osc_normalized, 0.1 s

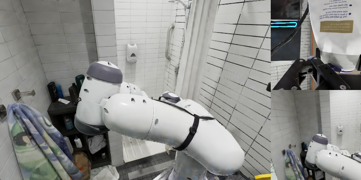R -22 -216 194, -98 -6 -17, 6 -100 0, 56. Camera -130 345 654, 71 -52 -47, -59 -81 0

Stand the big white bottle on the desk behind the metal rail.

[0.000, 0.000, 0.000, 0.000, 0.000, 0.000, 0.64]
